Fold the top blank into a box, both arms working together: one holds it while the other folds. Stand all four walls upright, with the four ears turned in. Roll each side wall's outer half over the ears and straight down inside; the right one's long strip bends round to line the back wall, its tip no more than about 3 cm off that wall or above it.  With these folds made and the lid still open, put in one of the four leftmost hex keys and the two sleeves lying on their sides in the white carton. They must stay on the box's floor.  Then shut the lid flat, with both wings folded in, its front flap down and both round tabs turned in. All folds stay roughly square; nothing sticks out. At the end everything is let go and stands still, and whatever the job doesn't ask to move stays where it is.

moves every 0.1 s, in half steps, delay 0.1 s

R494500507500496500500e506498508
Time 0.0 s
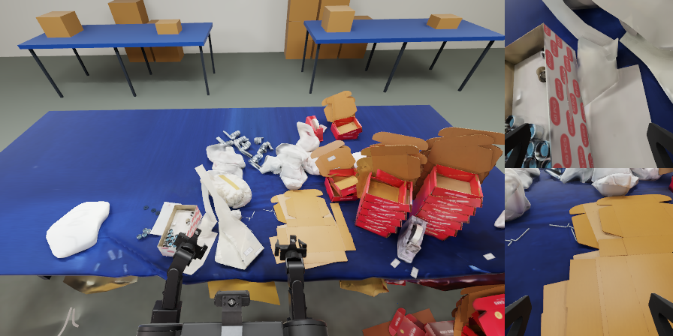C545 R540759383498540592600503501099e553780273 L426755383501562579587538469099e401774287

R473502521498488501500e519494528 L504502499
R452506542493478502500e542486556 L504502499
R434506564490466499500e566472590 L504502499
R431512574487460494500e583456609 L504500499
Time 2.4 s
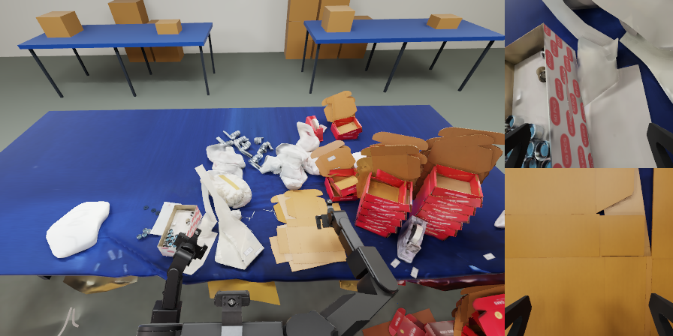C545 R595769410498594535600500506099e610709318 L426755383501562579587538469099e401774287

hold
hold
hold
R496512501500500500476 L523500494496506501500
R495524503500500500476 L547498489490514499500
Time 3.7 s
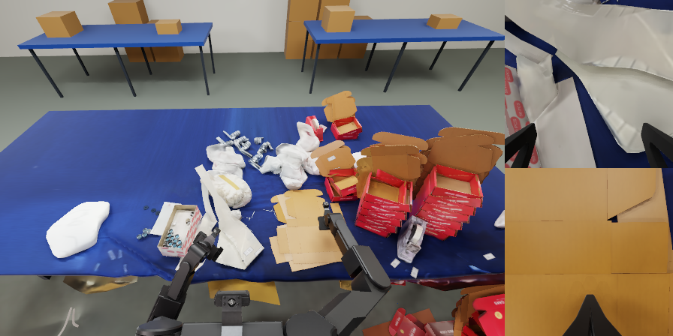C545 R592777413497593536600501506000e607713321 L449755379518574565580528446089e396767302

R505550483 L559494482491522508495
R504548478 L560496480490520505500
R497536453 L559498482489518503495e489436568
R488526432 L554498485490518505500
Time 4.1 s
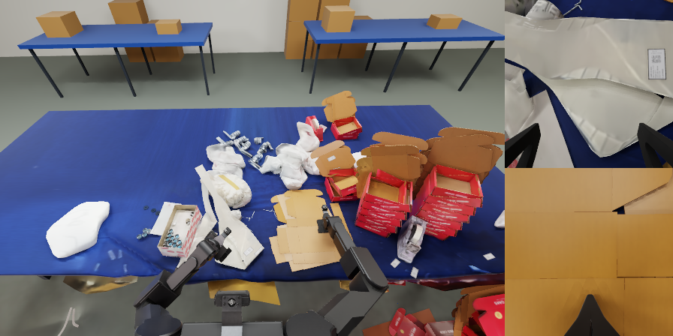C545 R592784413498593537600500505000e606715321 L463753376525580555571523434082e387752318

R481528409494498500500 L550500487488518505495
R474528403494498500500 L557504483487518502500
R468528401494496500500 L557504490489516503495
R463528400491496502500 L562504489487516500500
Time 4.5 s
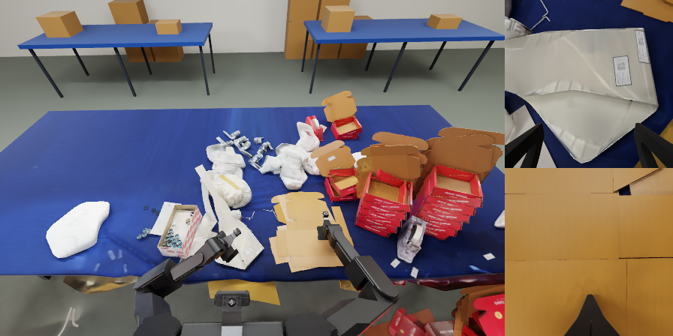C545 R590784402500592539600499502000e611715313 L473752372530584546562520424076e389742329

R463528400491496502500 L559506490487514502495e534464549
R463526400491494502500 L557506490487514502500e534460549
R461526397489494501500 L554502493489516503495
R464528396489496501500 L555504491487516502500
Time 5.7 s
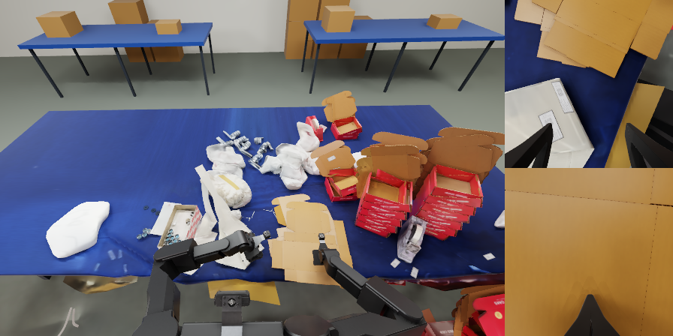C545 R579782370499594534600500502000e620709295 L504752365542589517535501406060e407725349

R505422456517484484514 L546528486500508492495e526498510
R499440454534470470507 L542536485500504492500e523500507
R490484428534460462510 L536538483499506496500
R483518408529456458500 L541528489500506492500
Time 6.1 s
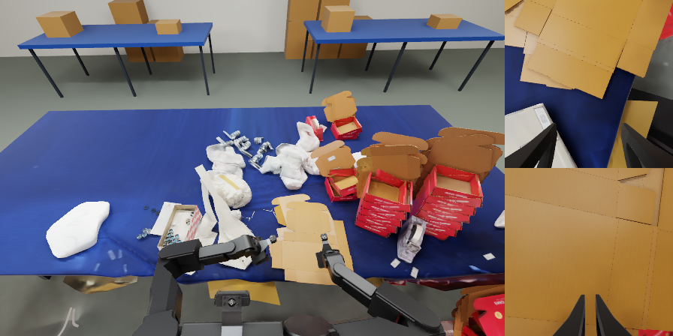C545 R582768365509585552598482512008e623699288 L513756363550585516530500405054e412726350

R484528404527458458510 L540532491500506492500
R486522411531458459508 L536540485500506492500
R490526412529460458511 L536542485500506492493
R497530412529462456508 L534540483498506493493
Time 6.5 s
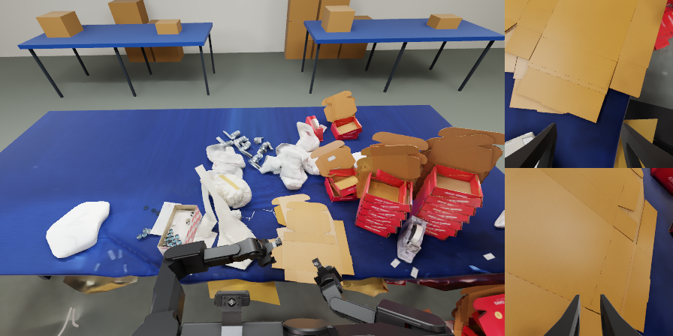C545 R579768352514560579578445529018e624698285 L521758362557580516525502403053e416728350

R501532417529462456511 L536538485498506493494
R511538420530464455508 L537536486500506492500
R512538424530464453511 L522530490
R513542427531464451507 L507524492
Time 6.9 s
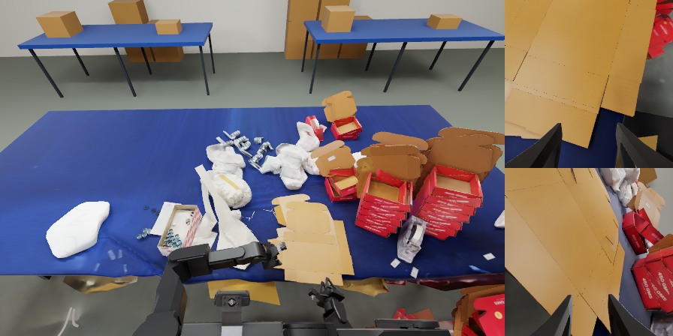C545 R576769338502530595547416526031e624704284 L528762360563576515521502402045e420731349

R518550437532466453507 L499516498
R520558445532468455500 L499516498
R518568459531470457500 L499514496
R522576473530474461500 L499510496
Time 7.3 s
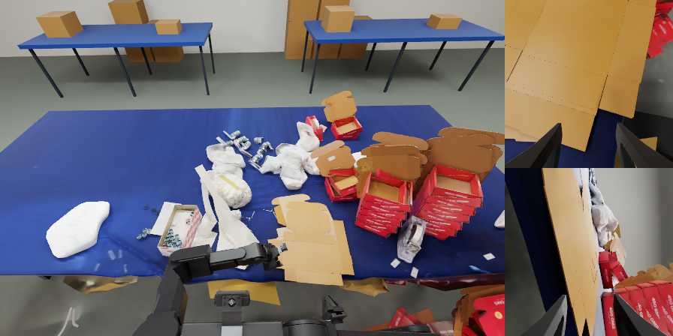C545 R575776326481507598514401510039e622713282 L528764359563576514521501402045e420732349

R520552487518488474500
R521526498503500488500
R511498499
R507496498
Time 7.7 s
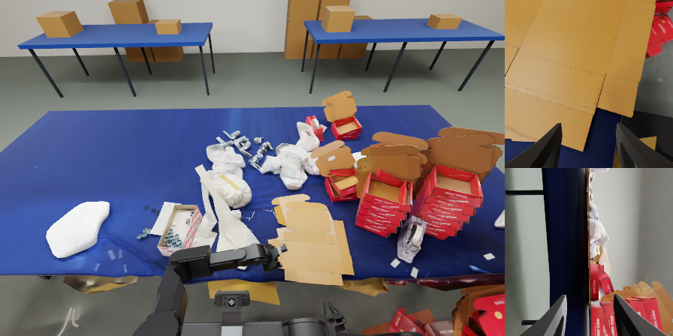C545 R577785324473499596501400500039e620722279 L528765359563577514521501402045e420733349

R507496498
R507496498
R505496497
hold
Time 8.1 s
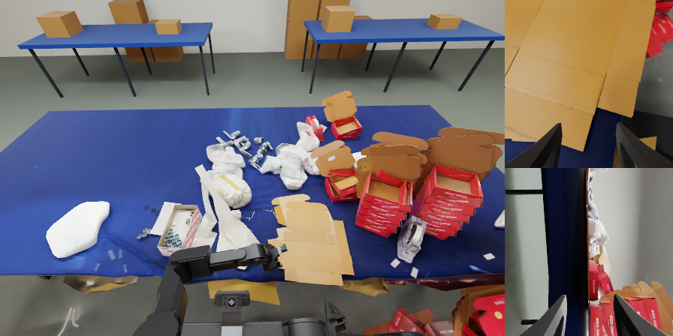C545 R578784324473500596500400500039e620721279 L528765359563577514521501402045e420733349

hold
hold
hold
hold
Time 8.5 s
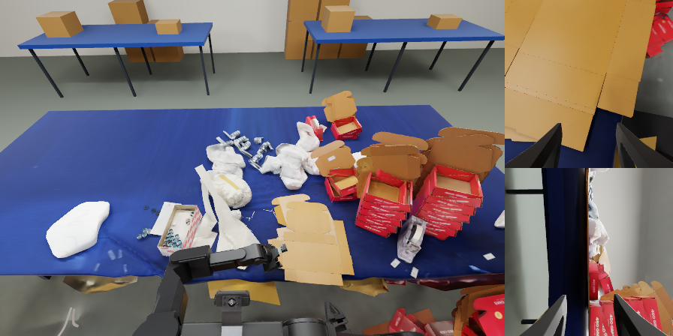C545 R578784323473500596500400500039e620721279 L528765359563577514521501402045e420733349

R498500522500504500500
R497500545500506500500
R492496558501506502500
R487494561503504503500
R484496556501504502496
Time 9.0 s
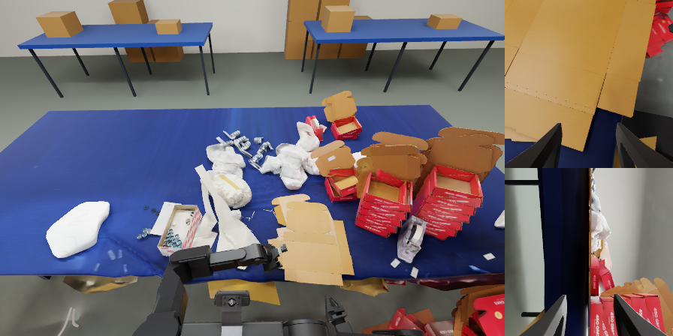C545 R580784331477501597498400501039e620720281 L528765359563577514521501402045e420733349

R484500556501504504500
R479496550503502505500
R481500544503502503500
R485500531
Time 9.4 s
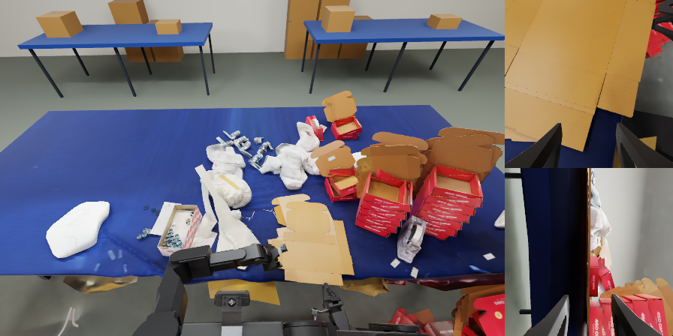C545 R579784340480501598498400500035e619721284 L528765359563577514521501402045e420733349

R483500522
R488502511
R488502505
R488502505499500502465
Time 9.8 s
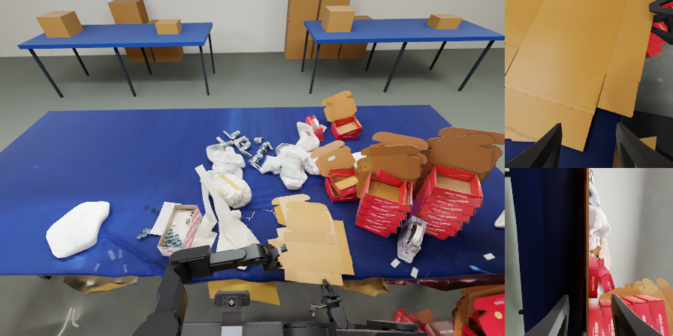C545 R579784344481500598498400499035e619721286 L528765359563577514521501402045e420733349

R489502503499500504465
R489500503501498504480
R489500503
R491502504
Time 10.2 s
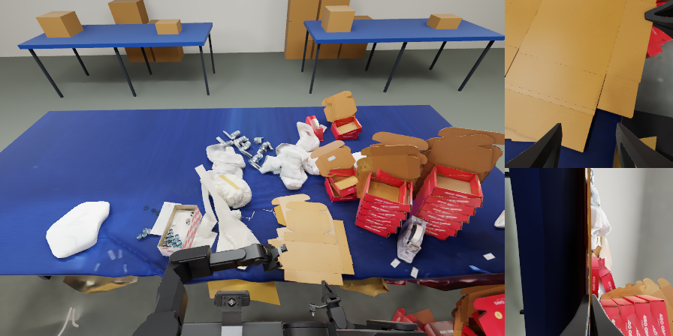C545 R578784344481500598499400500002e619722286 L528765359563577514521501402045e420733349

R495500503
R492500483 L513512504
R488500463500496500499 L527524506
R483500449498492501499 L538534505
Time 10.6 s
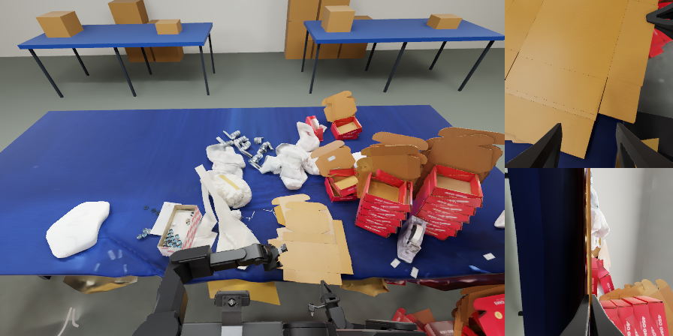C545 R577784344480499598499400498002e619722286 L529766360563576515521501402045e422733349

R486502440496492501499 L541532502
R487500452498494499499 L538532505
R489498466498494499499 L536532506
R482496482500494500499 L536534506
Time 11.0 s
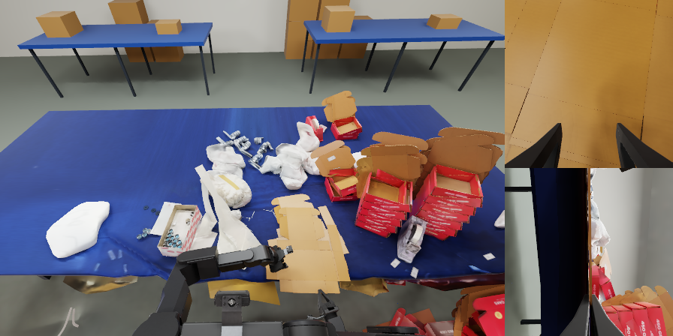C545 R572784334475500597500400500002e619723283 L537772361563576514521501402045e428735349

R476496491501492498499 L538532505
R485496496 L538532507
R497496497 L538532507
R501496498 L522520504
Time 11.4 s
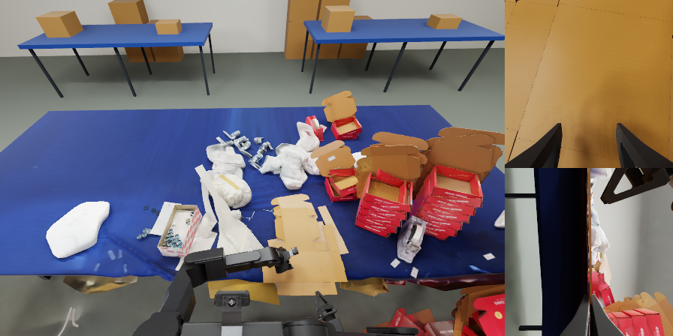C545 R569784333471500596499400500002e619723283 L543779362563576514521501402045e435737348

L508508502
L504508499
L506516500
R501498498500500500514 L507522498
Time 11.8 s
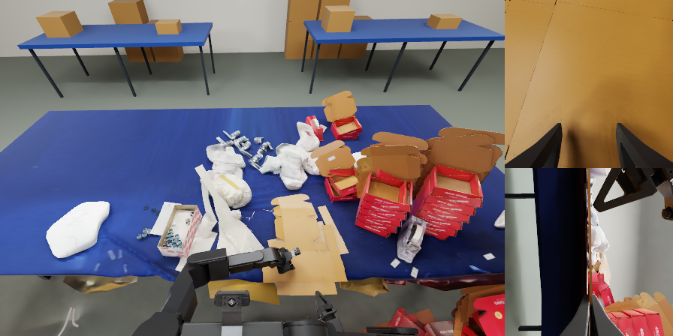C545 R569784333471500596499400499002e619723283 L545781363563577514521501402045e438737348

R501500498500500500507 L507520496
R501498498499500502516 L501522498
R501500498500500500510 L492530500
R502502499498500499522 L484540499
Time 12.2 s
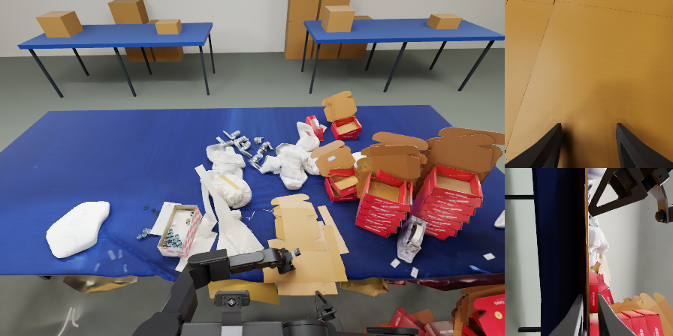C545 R568784333471499596500400499015e619723283 L546783363564575515520502402045e438738347

R502502501500500500516 L477546500496498505500
R537500500500502500512 L480544498496498507500
R573502498 L478542498496498507500
R605508497498500493500 L478542498495498509500
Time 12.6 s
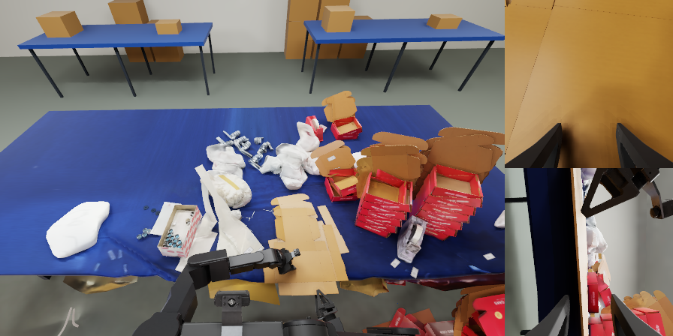C545 R571782333471498596504400499035e619722283 L547783363567573514519502402045e438738347

R611512497499500489500 L478542498495496509500
R607508504501500490500 L478542498495496509500
R605506510500500492500 L478542496495498509500
R593504525500496492500 L478542496495498509500
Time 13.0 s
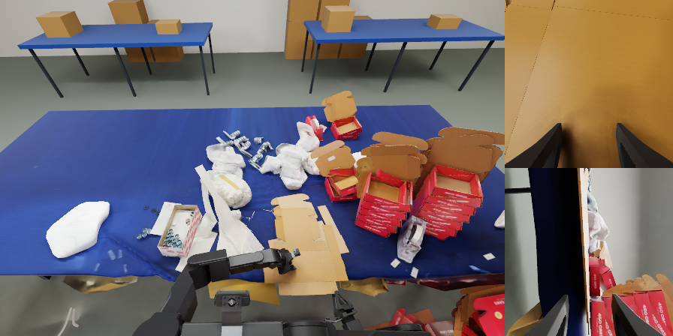C545 R592783332473499596503400500036e620719285 L547783363567573514519502402045e438738347

R580506540498496491500e495498524 L478542498495496509500
R538500528 L478542498495496509500
R505498510 L478542496495498509500
L478542496495498509500
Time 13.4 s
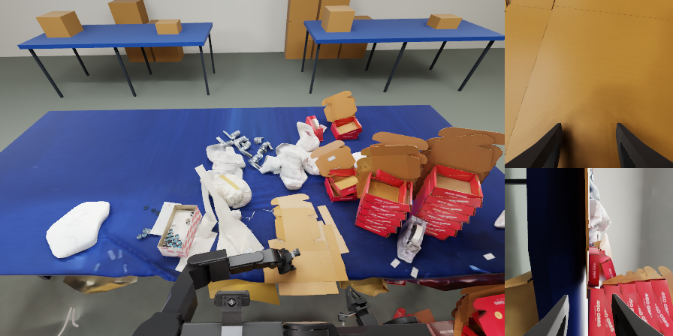C545 R605784337472500596500400500036e619719288 L547783363567573514519502402045e438738347

R501500504 L478542498495498509500
L478542498495496509500
L478542498495496509500
L478542498495498509500
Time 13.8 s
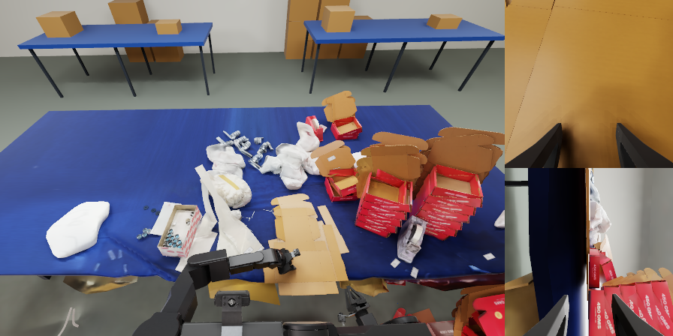C545 R604784337471501596500400500036e619719288 L547783363567573514519502402045e438738347

L478542496495498509500
L478542498495496509500
R497500518500498500496 L478542498495496509500
R492500533 L478542496495498509500
R490494543504498501494 L478542496495498509500
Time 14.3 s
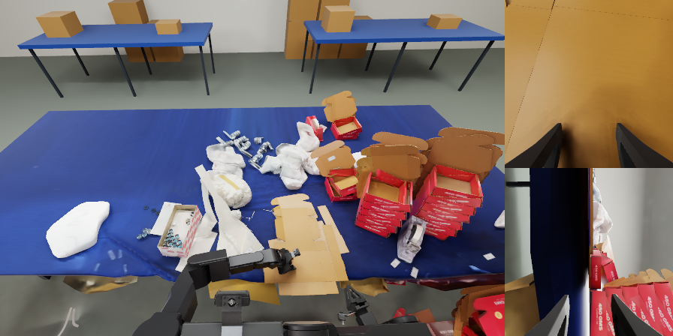C545 R604785339471502596499400502033e619718289 L547783363567573514519502402045e438738347

R486496540 L478542498495496509500
R489500530e501504490 L478542498495496509500
R489498522e503502484 L478542496495498509500
R496498505502502501472 L478542496495498509500
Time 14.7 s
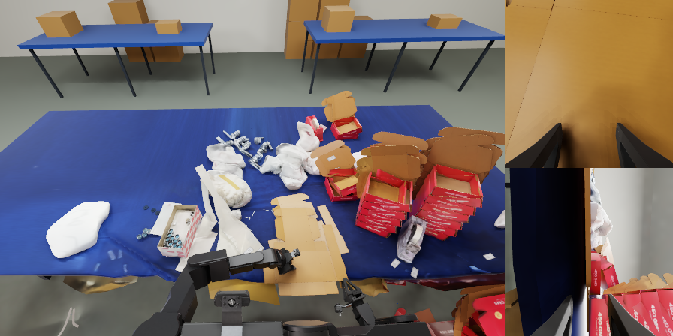C545 R603784346470501595499400501029e619718290 L547783363567573514519502402045e438738347

R495506494498500501472 L478542498495496509500
R499502496499500502485 L478542498495496509500
R499502496 L478542496495498509500
R499504496 L478542496495498509500
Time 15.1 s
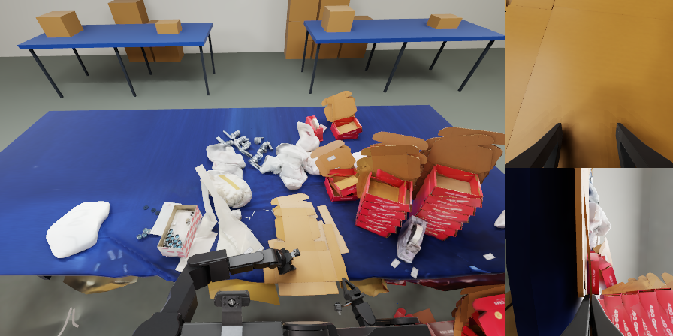C545 R603783347470500595499400500001e620718289 L547783363567573514519502402045e438738347

R499504496 L478542498495498509500
R499498496500500479499 L478542498495496509500
R497494495501500461499 L478542498495496509500
R500484500501496454499 L478542496495498509500
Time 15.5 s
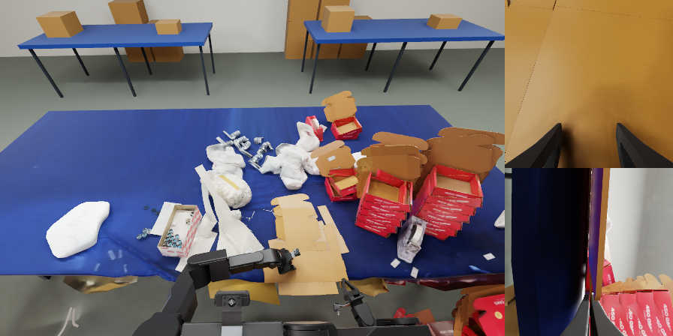C545 R602784346472503596489401500001e620716288 L547783363567573514519502402045e438738347

R505482506503500453499 L478542496495498509500
R500482506503500453499 L478542498495498509500
R496482505503500455500 L478542498495496509500
R494480507503500455499 L478542498495496509500
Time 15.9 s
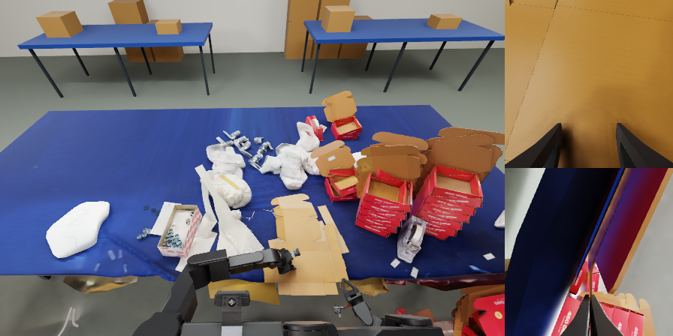C545 R601782346472512595456410498001e623706286 L547783363567573514519502402045e438738347

R494482505503500455500 L478542498495498509500
R493484504503500455499 L478542496495498509500
R493484504503500455499 L478542498495496509500
R490484505503500453499 L478542498495496509500
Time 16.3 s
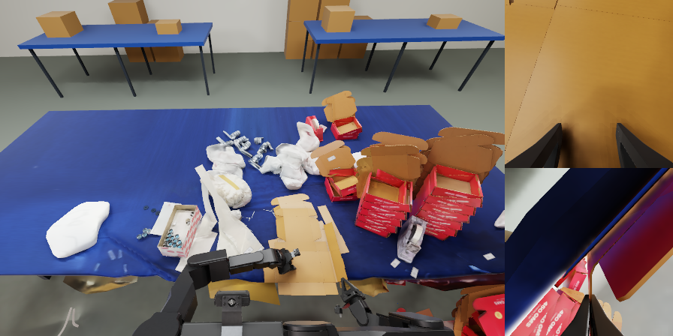C545 R600780346477519596429430497001e624698284 L547783363567573514519502402045e438738347

R491484504503500453499 L478542496495498509500
R491486504503500455499 L478542496495498509500
R489488503503500455499 L478542498495496509500
R489488503503500455499 L478542498495496509500
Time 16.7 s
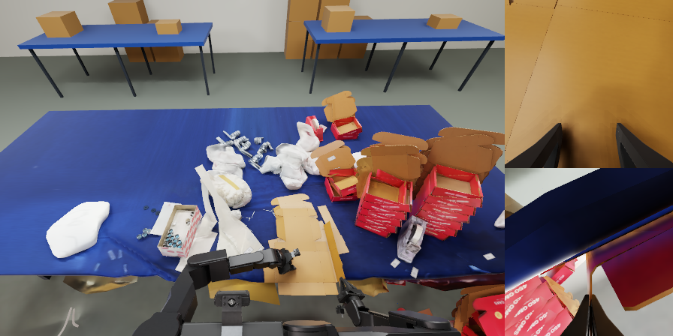C545 R598778346484523596411455496001e625693283 L547783363567573514519502402045e438738347

R489488503503500455499 L478542496495498509500
R491490504502500459499 L478542496495498509500
R491492504502500463499 L478542498495496509500
R491492504504500464499 L478542498495496511500
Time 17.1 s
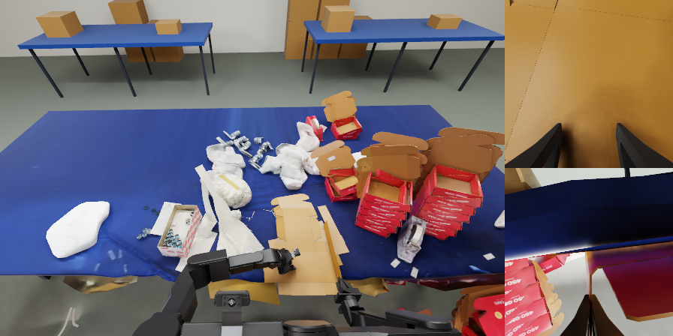C545 R596777346493527596401491495001e625692283 L547783363567573514519502402045e438738347

R491494504502500463499 L478542496495498511500
R493496502502500478499 L478542496495498509500
R498496501502500492499 L478542498495498509500
L478542498495496509500
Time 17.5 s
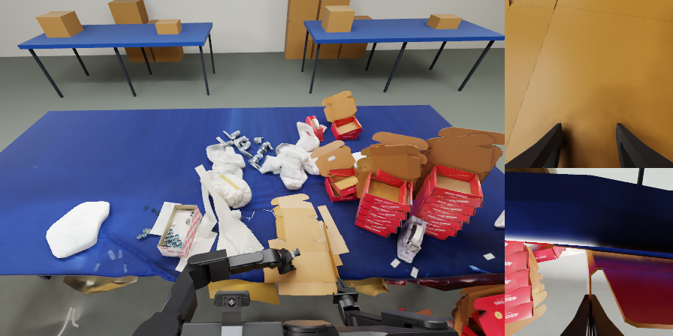C545 R594777346499526596401511496001e625695284 L547783363567573514519502402045e438738347

L478542498495496509500
L478542498495498509500
L478542498495498509500
L478542498495496509500
L478542498495496511500
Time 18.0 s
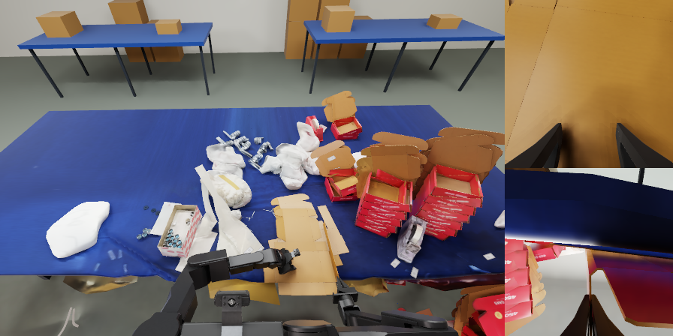C545 R594777346499526597401511495001e625695284 L547783363567573514519501402045e438738347

L478542498495498509500
L478542498495498509500
R501498502501500498514 L478542498495496509500
R501498502501500498514 L478542498495496509500
R499500502500500500512 L478542498495498509500
L478542498495498509500
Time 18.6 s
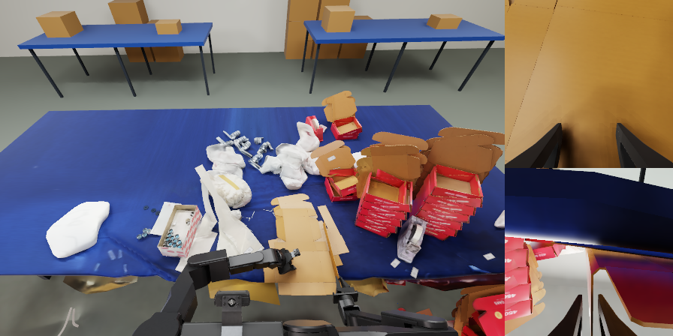C545 R594776346499526597401513496013e625695284 L547783363567573514519501402045e438738347

L478542498495498509500
L478542498495496509500
L478542498495496511500
R500494500499500502516 L478542498495498511500
R502490501499500504516 L478542496495498509500
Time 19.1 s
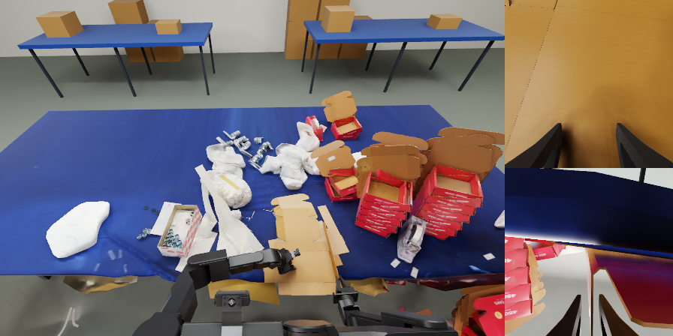C545 R594776346499526597401512495017e625694283 L547783363567573514519501402045e438738347

R505450504496502513510 L478542498495496509500
R510412507494504521500 L478542498495496511500
R508400517494512536500 L478542498495498511500
R499422525489520551500 L478542498495498509500
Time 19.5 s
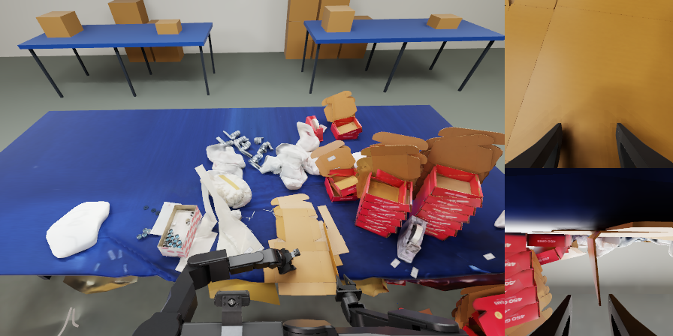C545 R596768346498532595400499499030e625685280 L547783363567573514519501402045e438738347

R484454533485526566500 L478542498495496509500
R486464542480534575500 L478542498495496511500
R490468547480534577500 L478542498495498511500
R492466550482536576500 L478542498495498509500
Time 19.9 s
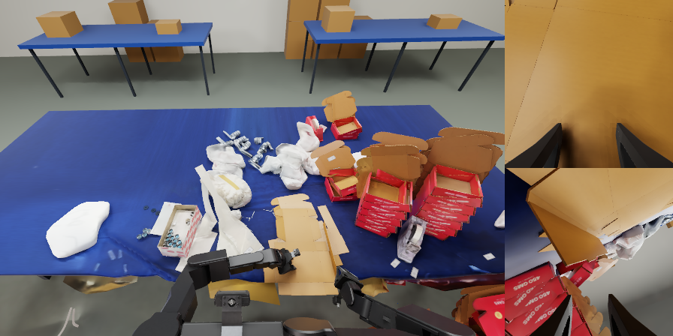C545 R594762351500548588417451526030e624675275 L547783363567573514519501402045e438738347

R496472551479536573500 L478542498495496509500
R498474556479536573500 L478542498495496511500
R495476559484550564500 L478542498495498509500
R491484560482560553500 L478542498495498509500
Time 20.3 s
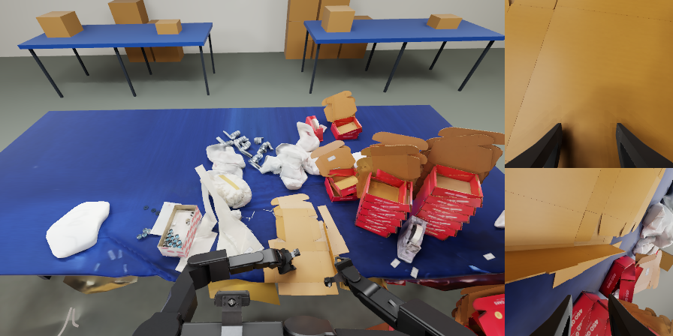C545 R594758359495563578467425558030e624676273 L547783363567573514519501402045e438738347

R473488565482566547492 L478542498495496511500
R476488570480574540492 L478542498495496511500
R468488576481574538490 L478542496495498509500
R471490579481574538500 L478542496495498509500
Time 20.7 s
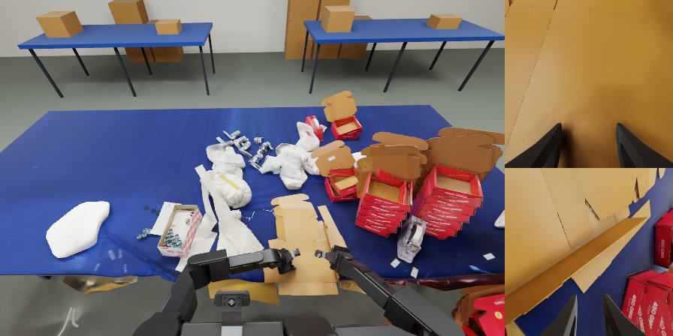C545 R591758369512577563529437572020e625687281 L547783363567573514519501402045e438738347

R472492581480576540493 L478542498495498509500
R477494579480578540495 L478542498495496509500
R475496578478580539494 L478542498495496509500
R474498574476580539500 L478542498495498509500
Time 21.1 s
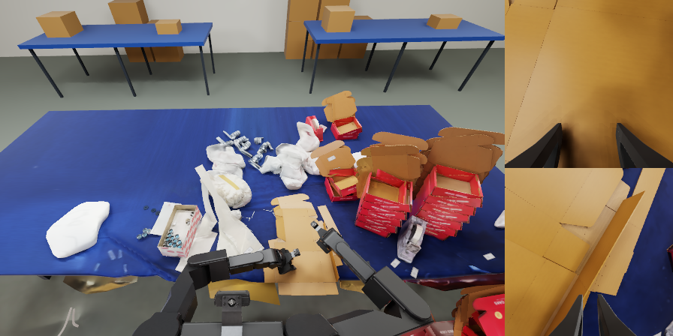C545 R586758382519591538580463548011e620702299 L547783363567573514519501402045e438738347

R473498578478580541500 L478542498495498509500
R474498576478580541500e444508598 L478542498495496511500
R485520558483562530493e457494575 L478542498495496509500
R501540540487538515493 L478542498495498509500
